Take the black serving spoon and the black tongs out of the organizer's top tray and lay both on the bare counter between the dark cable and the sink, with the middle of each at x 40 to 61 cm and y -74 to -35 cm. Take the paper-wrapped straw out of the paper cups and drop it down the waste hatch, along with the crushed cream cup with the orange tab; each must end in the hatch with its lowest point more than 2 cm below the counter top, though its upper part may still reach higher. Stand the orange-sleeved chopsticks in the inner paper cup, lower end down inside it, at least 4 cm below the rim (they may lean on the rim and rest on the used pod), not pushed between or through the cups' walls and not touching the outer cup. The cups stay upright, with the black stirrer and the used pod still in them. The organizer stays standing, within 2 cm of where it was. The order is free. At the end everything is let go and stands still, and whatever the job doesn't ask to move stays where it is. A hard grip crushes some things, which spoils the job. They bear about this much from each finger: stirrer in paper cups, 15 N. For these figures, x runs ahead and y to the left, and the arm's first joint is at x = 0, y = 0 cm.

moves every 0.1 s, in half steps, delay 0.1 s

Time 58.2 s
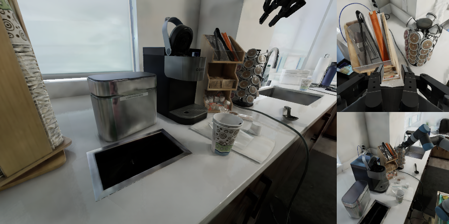C524 R597470414486574566598517502034

R372478698506478477500
R362492689506478477500
R364506670505480478500
R376516642504484483500
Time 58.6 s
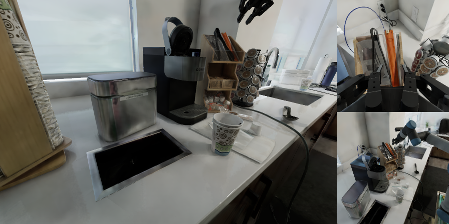C524 R583466436487573567599508511034

R403518605503488487500
R435516568502492491500
R460512540499496494500
R480510522
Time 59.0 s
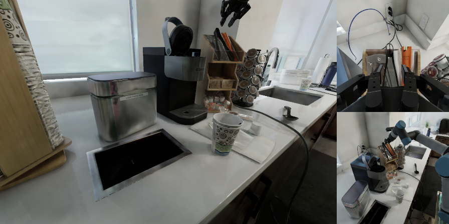C524 R571468450487573567599502517034

R490508512
R497506507
R498506506
R499504504
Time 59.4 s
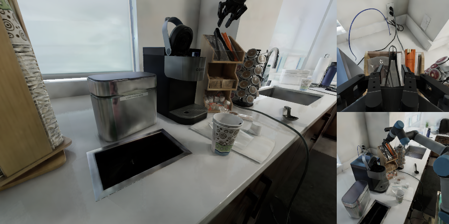C524 R569468452488573567598501517034

R500504503
hold
hold
hold
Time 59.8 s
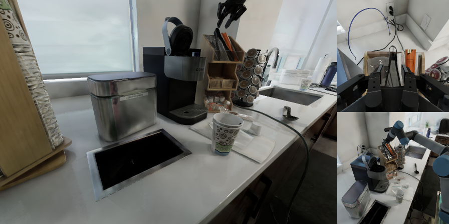C524 R569469452488574567599501517034

hold
R501506506
R498514512
R499520517
R498522519
R497524520500498500500
R498522519
R499518517
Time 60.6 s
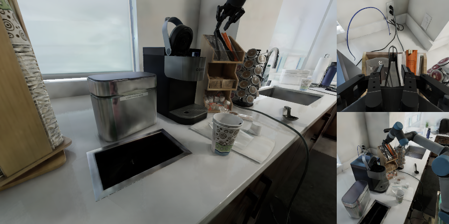C524 R568471454488574566598501517034

R500516516
R500514516
R500514516
R499512514
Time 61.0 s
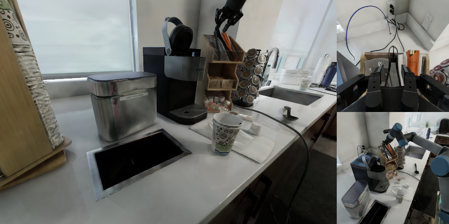C524 R568474456487574566598501518034

R500510513
R500508513
R501508511
R501506511
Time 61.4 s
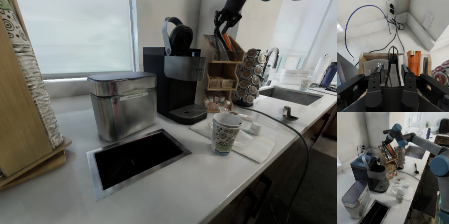C524 R568475457487574566598501518034

R501506508
R501504508
R501504508
R501504508
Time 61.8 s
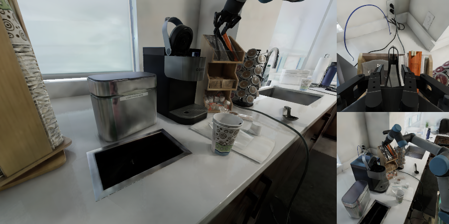C524 R567476458487574566598501518034

R501504508
R501504508
R501504508
R501504508
